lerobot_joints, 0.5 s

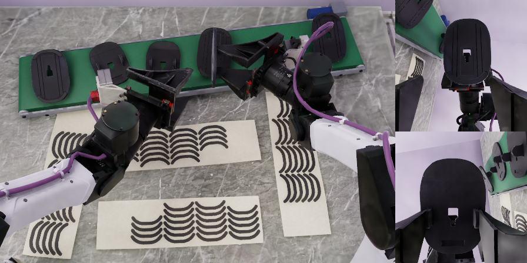R joints 14 110 57 44 -34 92, 452 -64 185, 66 74 -12, -16 -1 -99, 64. L joints -37 93 43 39 -13 -92, 386 20 185, 90 -39 -19, 17 -8 98, 85. Camera 2 -5 863, 39 -1 -92, 3 -100 2
{"right_j1.pos": 13.9, "right_j2.pos": 109.6, "right_j3.pos": 56.8, "right_j4.pos": 44.4, "right_j5.pos": -34.2, "right_j6.pos": 91.9, "right_grip.pos": 74, "left_j1.pos": -36.8, "left_j2.pos": 93.2, "left_j3.pos": 42.6, "left_j4.pos": 38.9, "left_j5.pos": -13.1, "left_j6.pos": -92.0, "left_grip.pos": 99}

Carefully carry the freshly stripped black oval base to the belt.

{"right_j1.pos": 13.9, "right_j2.pos": 109.6, "right_j3.pos": 56.8, "right_j4.pos": 44.4, "right_j5.pos": -34.2, "right_j6.pos": 91.9, "right_grip.pos": 57, "left_j1.pos": -39.5, "left_j2.pos": 96.4, "left_j3.pos": 44.8, "left_j4.pos": 42.1, "left_j5.pos": -16.8, "left_j6.pos": -95.6, "left_grip.pos": 100}
